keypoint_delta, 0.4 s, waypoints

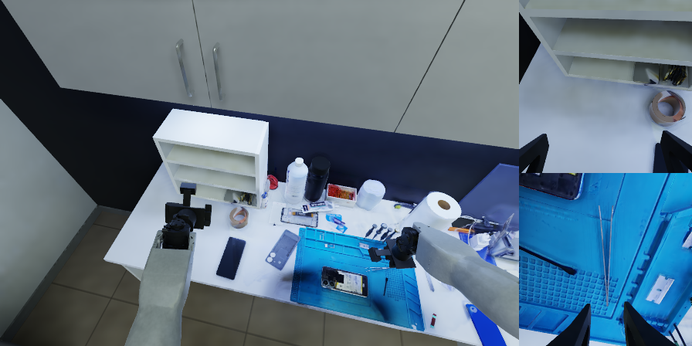R 477 933 343, 1 100 1, -5 -1 100, 26. L -222 717 446, -7 60 79, 99 13 -1, 89. Base. Camera 1002, 0 77 64, 100 0 0

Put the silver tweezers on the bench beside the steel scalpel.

R486513499496500502496500493 L500500500 B500500500
